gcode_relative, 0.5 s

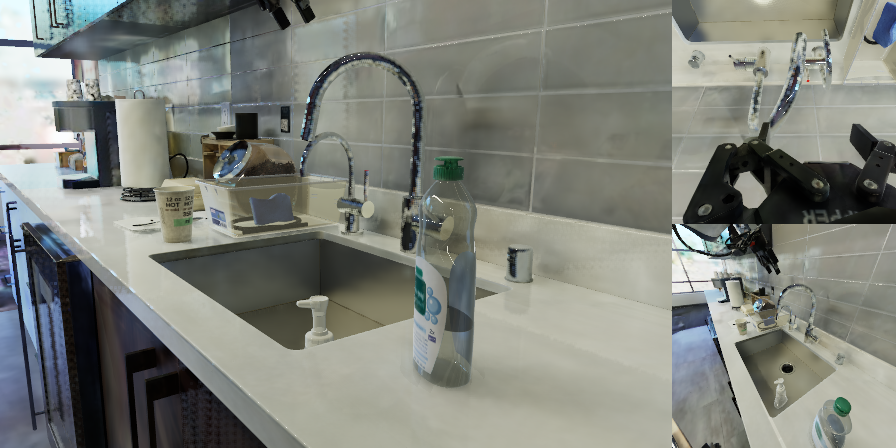R 692 26 597, 51 -26 -82, 45 89 0, 88. Camera -181 -563 431, 85 49 -19, 50 -86 0

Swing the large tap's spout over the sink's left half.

M2
